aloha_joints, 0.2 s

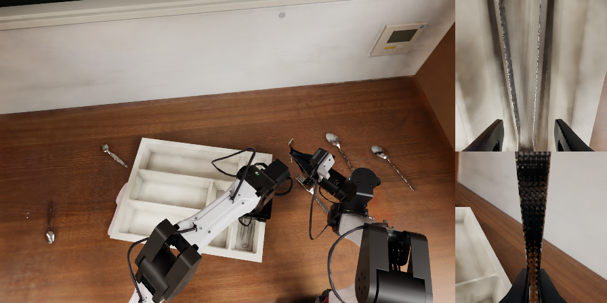R joints -17 96 30 64 -60 -16, 393 -218 194, 74 67 -2, 65 -72 24, 8. L joints -52 129 108 -69 -1 -36, 281 -91 62, 1 1 -100, -26 -96 -1, 38. Camera 59 -16 917, 45 -3 -89, -10 -99 -2
[-0.899, 2.256, 1.892, -1.196, -0.024, -0.625, 0.40, -0.300, 1.670, 0.532, 1.112, -1.041, -0.285, 0.08]

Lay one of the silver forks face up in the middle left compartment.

[-0.846, 2.223, 1.939, -1.284, 0.087, -0.651, 0.41, -0.248, 1.627, 0.494, 1.108, -1.031, -0.284, 0.00]
